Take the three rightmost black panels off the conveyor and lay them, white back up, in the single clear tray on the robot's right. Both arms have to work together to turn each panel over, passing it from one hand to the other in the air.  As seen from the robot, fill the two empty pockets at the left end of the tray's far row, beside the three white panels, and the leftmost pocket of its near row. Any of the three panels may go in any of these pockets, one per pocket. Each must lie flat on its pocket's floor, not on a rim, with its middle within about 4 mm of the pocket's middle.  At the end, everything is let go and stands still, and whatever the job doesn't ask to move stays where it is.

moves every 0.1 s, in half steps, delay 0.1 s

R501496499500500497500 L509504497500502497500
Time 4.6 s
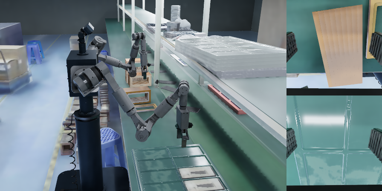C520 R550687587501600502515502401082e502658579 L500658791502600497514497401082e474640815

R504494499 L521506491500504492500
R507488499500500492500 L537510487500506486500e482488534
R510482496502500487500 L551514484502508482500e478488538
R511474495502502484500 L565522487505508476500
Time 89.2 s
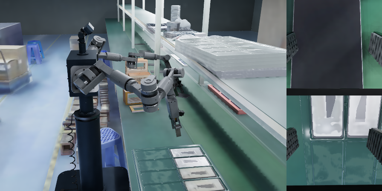C520 R544671587519598502514500401079e507598516 L577704821540587472443500418081e475621826

hold
hold
L500502500501500499492
L499502501503500500492
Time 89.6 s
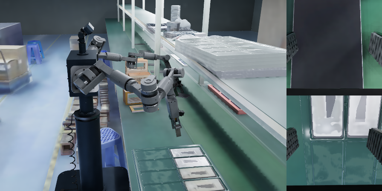C520 R544671587519598502514500401079e507598516 L577704821540587472443500418081e475621826

L499502504501500501493
L499502504e501500499
L499494499
L497494500
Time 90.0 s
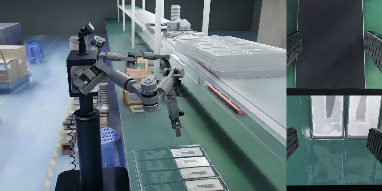C520 R544671587519598502514500401079e507598516 L577703822540588473443501418073e475621827

L499490499
L500486500
L501490501
hold
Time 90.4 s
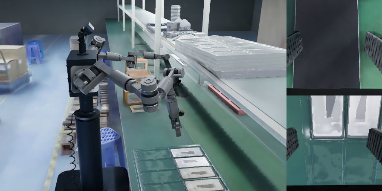C520 R544671587519598502514500401079e507598516 L577702821539588473443500418073e474621827

hold
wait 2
L499494499
L500488500
L499482501500500500493
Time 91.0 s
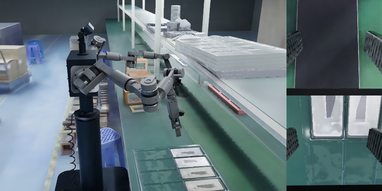C520 R544671587519598502514500401079e507598516 L577701821539588473443500418073e474620828

L500478500500500500493
L501480501500500500495
L501484501
L500488500500500500517
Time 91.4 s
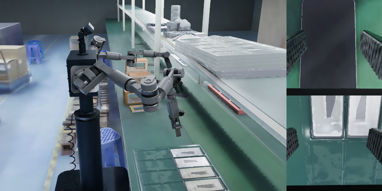C520 R544671587519598502514500401079e507598516 L577697822539588473443500418064e474618829

L500492500500500500516
L500496500499500499513
hold
hold
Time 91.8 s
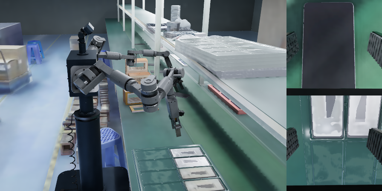C520 R544671587519598502514500401079e507598516 L577696822539588472443500418079e473617830

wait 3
L498502510497492503500
L497502523494486503500
L494500534490480504500
L492502541486474505500
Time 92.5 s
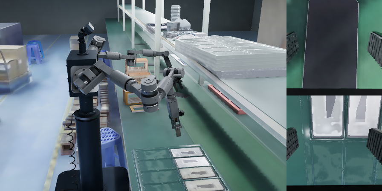C520 R544671587519598502514500401079e507598516 L576696825540587472449496414079e473617830

L494502537490476504500
L495500527491482503500
L497500514496492501500
L499500504
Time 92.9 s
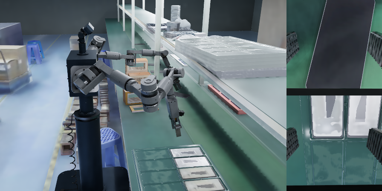C520 R544671587519598502514500401079e507598516 L575696831542586472463488408079e472617831

hold
hold
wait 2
L500510500
L500520500
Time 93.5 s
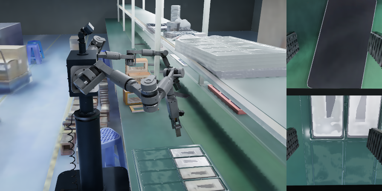C520 R544671587519598502514500401079e507598516 L575696832542586472463488408079e472618831

L500530500
L500534500
L499528496
L497518494
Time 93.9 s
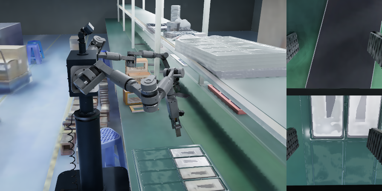C520 R544671587519598502514500401079e507598516 L575702832542587473464489408079e472620830

L493510490
L488504484
L482504478
L479504478
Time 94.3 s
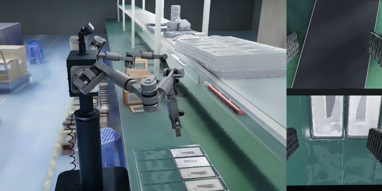C520 R544671587519598502514500401079e507598516 L574703828542586472463488408080e470621831

L479502478
L479502478
L481502477
L481502477
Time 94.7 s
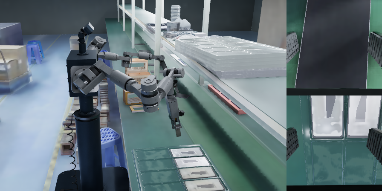C520 R544671587519598502514500401079e507598516 L570703823543586473464489408080e463622837

L479502476
L478502474
L483502483
L490500490
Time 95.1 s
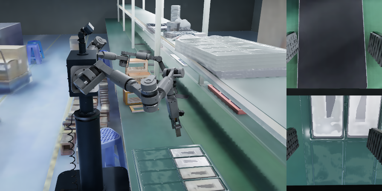C520 R544671587519598502514500401079e507598516 L567703819543586473463489408080e459621840

L497484497
L501470501
L508450503503498489500
L514436500507498479500
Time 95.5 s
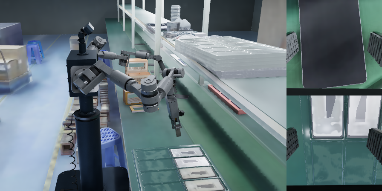C520 R544671587519598502514500401079e507598516 L566699818544586473463489408080e457620842

L506444500509498478500
L506452497509498478500e459496523
L500478500506500489500e477504511
L499496499
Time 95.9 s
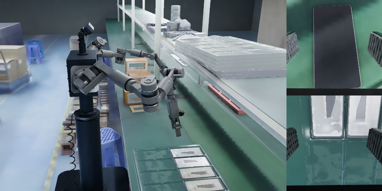C520 R544671587519598502514500401079e507598516 L568688817557579479464500407080e450617847

hold
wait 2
L506510497500498506500
L511520495501498513500
L524536482504496521500
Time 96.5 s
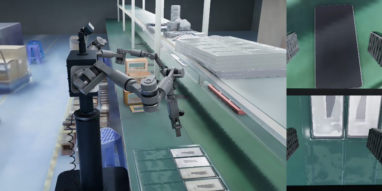C520 R544671587519598502514500401079e507598516 L569689818555581480465500406080e452617846

L536548477505492528500
L530536477504494524500
L522520482503496514500
L511510492501498507500
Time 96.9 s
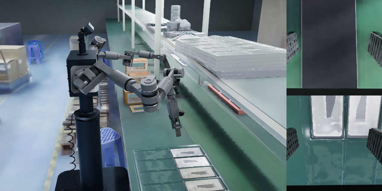C520 R544671587519598502514500401079e507598516 L574698814540590485471497404080e468619834

L504502496
hold
hold
hold
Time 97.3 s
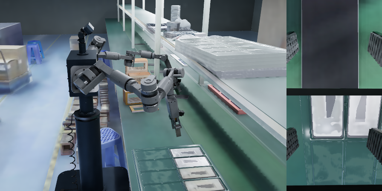C520 R544671587519598502514500401079e507598516 L575699814539591485471497404080e470619832

L500510500
L500520500497500500500
L500522500
L499522501
L500518500499500501500
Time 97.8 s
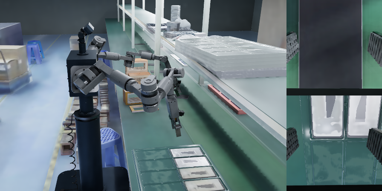C520 R544671587519598502514500401079e507598516 L575702814538591484471496405080e470620831

L500514500
L500508497497500500500
L499506496496500501500
L497506494
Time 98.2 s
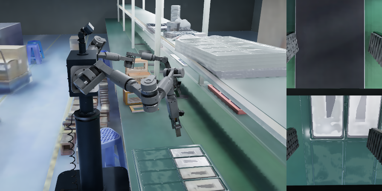C520 R544671587519598502514500401079e507598516 L575704814538591482471494405081e471621830

L499502493
L496504493
L496504493497502500500
L497502494
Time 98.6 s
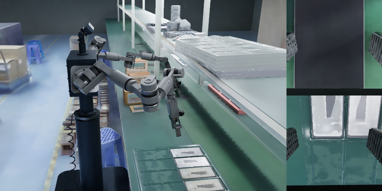C520 R544671587519598502514500401079e507598516 L575704814538591482471493405082e471621830

L497502497
L497504497
L497504497
L497504497
L499504496
L499502496
L497502497
L497504497
L500504497
L499502496
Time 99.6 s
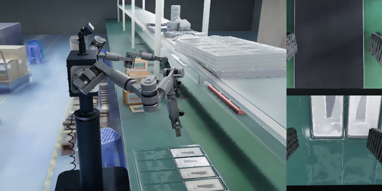C520 R544671587519598502514500401079e507598516 L575704814539590481471493405082e470622831

L497502497
L497504497
L499504496
L499502496
L497502497510498499500
L497502497520498495500
L497504500516502496500
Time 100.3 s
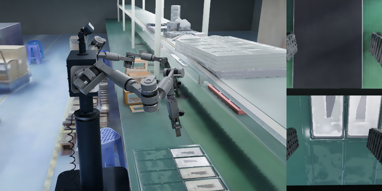C520 R544671587519598502514500401079e507598516 L575704813540591486471498404082e470622831

L498504510509502497500
L503502511
L501502513
L503502514
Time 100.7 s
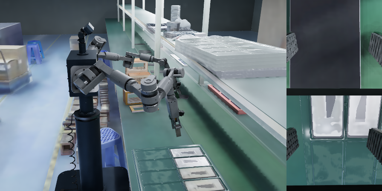C520 R544671587519598502514500401079e507598516 L575705813541591490470503405082e469621832

L504502513
L504500513
L501500513
L500502508499500501500
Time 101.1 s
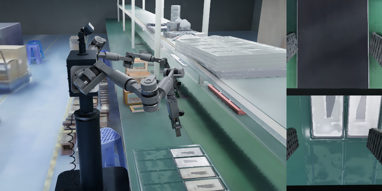C520 R544671587519598502514500401079e507598516 L576705815541591490470503405082e469621832

L500502503496500501500
L501502501
L500504503499500501500
L499504501
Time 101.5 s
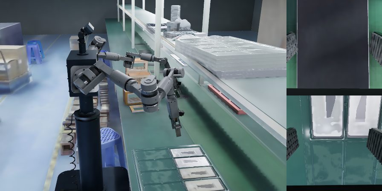C520 R544671587519598502514500401079e507598516 L576705816541591488470500405082e470621831

L500504503499498501500
L499504501
hold
L499502501500500500491
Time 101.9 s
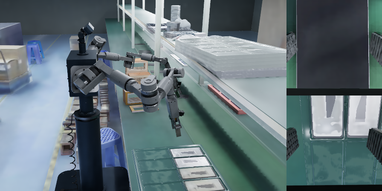C520 R544671587519598502514500401079e507598516 L576705816540591487470500405082e470621831

L499502501500500500491
L499502501500500500492
L497502503
L499498504
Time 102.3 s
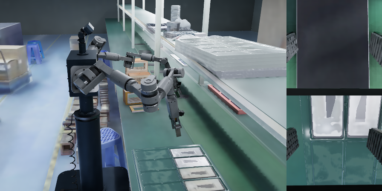C520 R544671587519598502514500401079e507598516 L576705816540591487470500405081e470621831

L500494503
L499488501
L499484501
L500490500
hold
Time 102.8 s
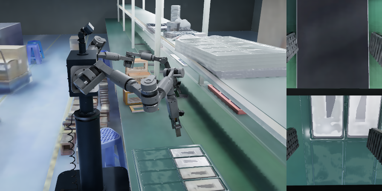C520 R544671587519598502514500401079e507598516 L575704817540591488470500405081e470621832

hold
hold
R497494511503502500500 L501496501
R497488523506504500500 L501492501
R492476547510508499500 L503482492
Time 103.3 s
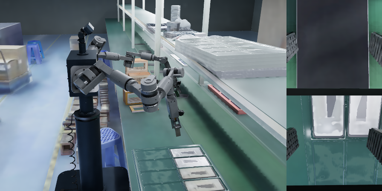C520 R543670588519598503513501401079e508599517 L575703817539591488470500405081e470620832

R486464566513512499500 L507474482499498496490
R481450590516514499500 L521466458495498491490
R478440607521518499500 L527464441493500490490
R475420607528520501500 L536464416492500486490
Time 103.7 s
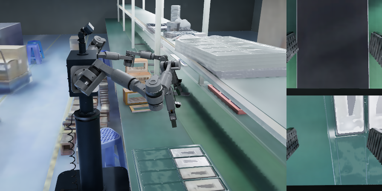C520 R539660606520597513499513401079e514599525 L579696809544589486472499404081e470619832

R473406596531524503500 L544464396489498483490
R479396570535526508500 L543468389488498484490
R481392552538524511500 L540472392489498486490
R485404528532522511500 L533472385486498488490
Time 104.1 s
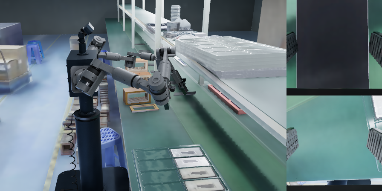C520 R534642622519593532482535408079e518596530 L587690790554582480474494404081e473621828

R488418520527518508500 L525474376486500491490e525528457
R494444511518514505500 L515476372485500495490e525528451
R497464506511508503500 L505478367480498500490
R499486501506504503500 L500478367482500504490
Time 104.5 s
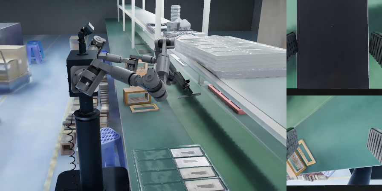C520 R532626626519587545470549418079e516591526 L592685764558576472475484404081e478626819

L495480366482500504490
L495478366482500504490
L493482365482500504490
L491476367482500504490
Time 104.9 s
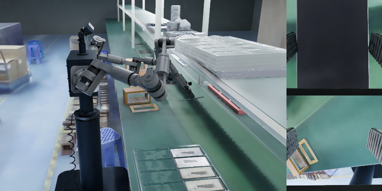C520 R531625626518587546468550419079e515591525 L591681736556574463477470407081e484628808

L484476371481502507490
L470466379480504508490e515514444
L457460386481506510490e509514455
L441452396479510512490
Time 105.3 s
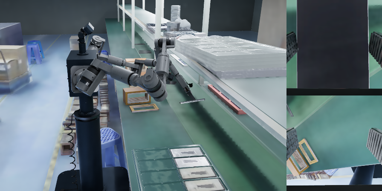C520 R531625626518587547468550419079e515591525 L587675710552571452478457413081e488630797

L427446404477512514490
L422442411478512515490
L418440412478514515490
L422440416479512512490
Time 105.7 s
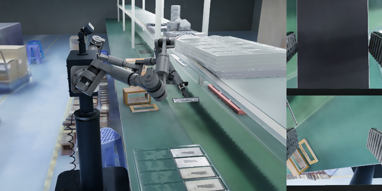C520 R531625626518587547468550419079e515591525 L571664690539567437477441423081e489630792

Re494488494 L425444419480512514490
Re494488494 L421444418478514515490
L420440414478512515490e501516463
L420442414478512515490e499518459
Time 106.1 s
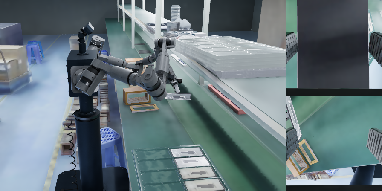C520 R532626626519587546468550420079e514589524 L554652672526559424478427436081e490631788

L418440412477514514490
L432452429483512511490
L443460441486508511490
L463472461490506507490
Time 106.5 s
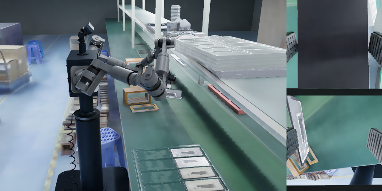C520 R532626626519587546468550420079e514589524 L539641656514550414481416449081e490634780

L476482476494504503490
L489492488
L497498497
hold
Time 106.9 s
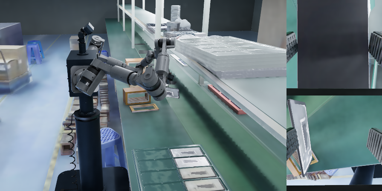C520 R532626626518587546468550420079e514589524 L535638652511547412482414452081e490634778

hold
R503498509500500500460
R507498516500500500460
R512498533499498501460
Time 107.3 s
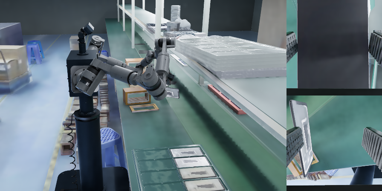C520 R532625627519587546468550420060e515589526 L535638651511547412482414452081e490634778

R518498544499498501470
R519496554500498503490
R522496557
R519498557
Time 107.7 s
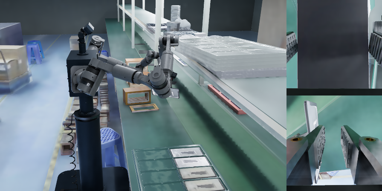C520 R536625636517587546468549419020e521591536 L535638651511547412482414452081e490634778

R517502553499498501500
R512510538
R507516530
R504520518
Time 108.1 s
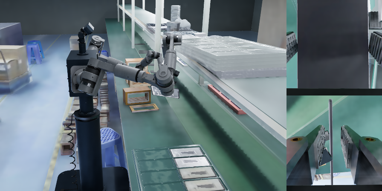C520 R540627645516588545468548418020e525593547 L535638651511547412482414452081e490634778

R504520513
R503512506500500500480
R500506503500500500480
R499502501500500500491
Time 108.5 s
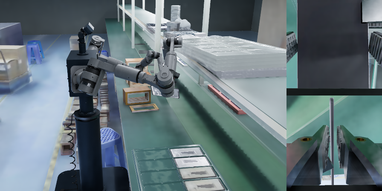C520 R541629647516588545468548418007e526595548 L535638651511547412482414452081e490634778

hold
hold
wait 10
L500500500500500500514
L500498503
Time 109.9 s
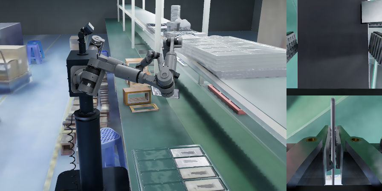C520 R541629647516588545468548418004e526595548 L535638651511547412482414452081e490634778

L503494509
L505492514
R501504496499498499497 L514486529
R499508493496496499496 L522478543
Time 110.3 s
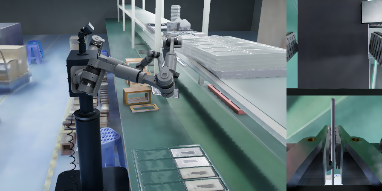C520 R540629649516587547467549419004e526595549 L534637653510547412482414452082e491634779

R495522472486490497497 L536488563504494496500
R491532459479490498497 L545502579510490493500
R487550438468486498497 L556524590516484488500
R483562419459482498496 L566540597519480485500
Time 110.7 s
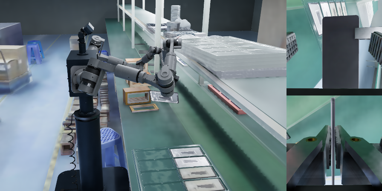C520 R539636640514593534474537411004e526594549 L543635667517550415481417447081e491631787

R481574402449480496497 L567552602522480485500
R478582393445476495496 L570556605522478485500
R476578398445476498496 L569556603522478485500e478516538
R479572401445478498497 L567556602522478485500e478520529
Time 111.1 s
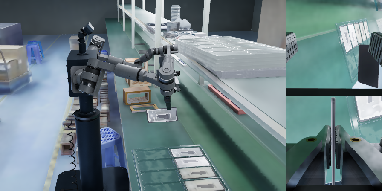C520 R535652618515599499490501400004e526594551 L558645689536559428482429432081e487631798

R482562409442480500497 L570558605522476485500
R482556412441484505496 L574560612523476483500
R480550425441488505496 L562554596522480485500
R481548432439490506496 L551546582517484489500
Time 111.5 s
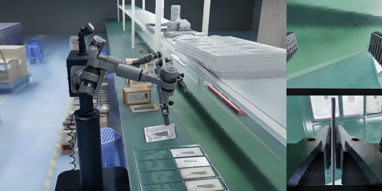C520 R531665598516590458503457410004e528600562 L573656712555564446487443419081e483634804

R474558458442494506496 L534532553513490493500
R468568478446498505496e484590599 L522522534509492495500
R466564502460500505496e477584586 L510510516
R467558518473502507496 L501504504
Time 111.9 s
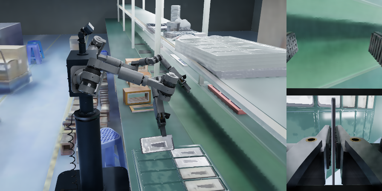C520 R526677589515566426508425434004e527613579 L580662722563564456490450414081e481636807

R478540518484502504496
R486526514490502501496
R493512507
R497504503
